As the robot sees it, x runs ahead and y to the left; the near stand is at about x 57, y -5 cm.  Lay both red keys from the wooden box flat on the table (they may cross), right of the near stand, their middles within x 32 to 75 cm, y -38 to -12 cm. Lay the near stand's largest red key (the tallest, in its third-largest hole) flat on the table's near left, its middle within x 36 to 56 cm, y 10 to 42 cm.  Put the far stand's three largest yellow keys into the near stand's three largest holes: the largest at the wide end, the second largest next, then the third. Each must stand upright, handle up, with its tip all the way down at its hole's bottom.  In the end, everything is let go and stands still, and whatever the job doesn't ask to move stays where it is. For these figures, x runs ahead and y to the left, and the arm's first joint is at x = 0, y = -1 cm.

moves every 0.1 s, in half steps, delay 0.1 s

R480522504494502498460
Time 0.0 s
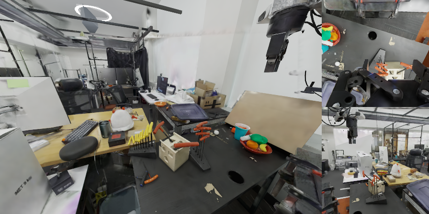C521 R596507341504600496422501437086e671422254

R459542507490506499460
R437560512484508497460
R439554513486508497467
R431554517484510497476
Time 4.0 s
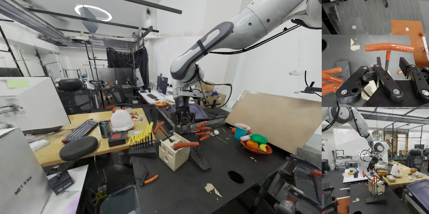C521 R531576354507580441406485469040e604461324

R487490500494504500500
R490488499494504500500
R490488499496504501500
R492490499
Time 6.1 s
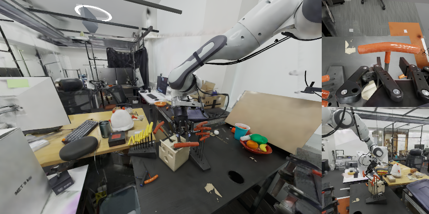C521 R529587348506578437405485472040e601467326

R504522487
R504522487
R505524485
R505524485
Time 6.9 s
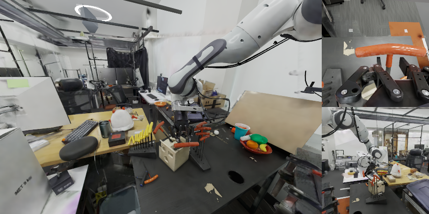C521 R529591345506578437405485472040e601468325

R503506497
R505504497
R505500497
R506496500
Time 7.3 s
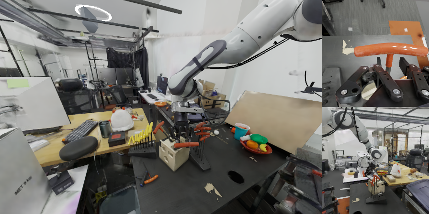C521 R529592345506579438405485472040e600468325

R506492502
R506492502
R504494501
R502496501
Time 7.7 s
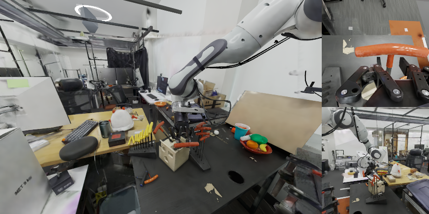C521 R529592345505579439406484471040e600467325

hold
hold
hold
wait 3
R500502500498498499460
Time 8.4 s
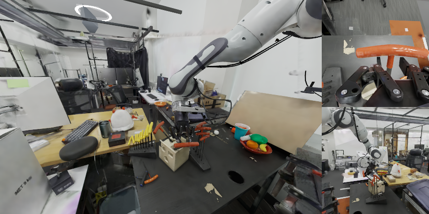C521 R529591345506579439406485471040e601466324

R500502500498498499460
R500502500498498499463
R500502500498500499473
R500502500499500497482
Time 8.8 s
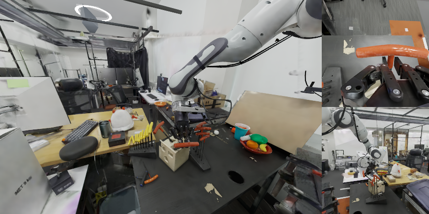C521 R529591345506579439406484471016e601466324

R500502500499500497487
R500502500499500497487
R500502500499500497487
hold
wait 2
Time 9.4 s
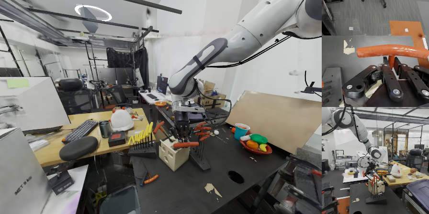C521 R529591345506579439406484471014e600466325

hold
hold
hold
hold
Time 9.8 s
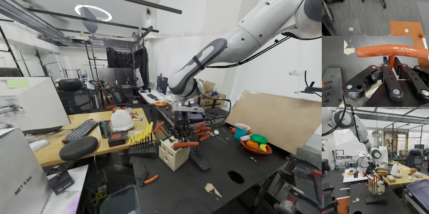C521 R529591345506579438406485471014e600467325

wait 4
R506490500
R511478498
R517462493
R525446489498500499490
R530418481492500497490
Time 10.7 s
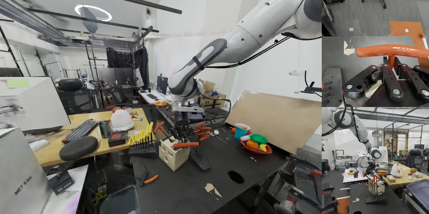C521 R529591345507578438405485471014e600466324

R532394475487500494490
R531376470485502493490
R529368472484502492490
R527364471483502494490
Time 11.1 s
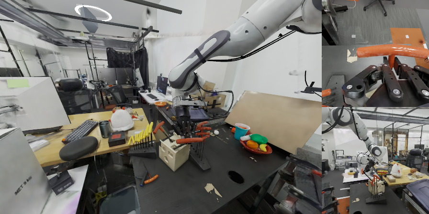C521 R532581341511574434405488471014e602463323

R525362468483504494490
R522358467482504496490
R518356466482506496490
R512388472487506500490
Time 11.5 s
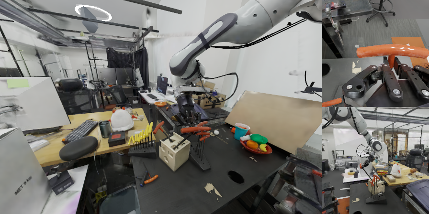C521 R536565338516568429405491471014e605457322

R505422480490506503490
R501452485494506504490
R501468485494506504490
R501474485494506504490
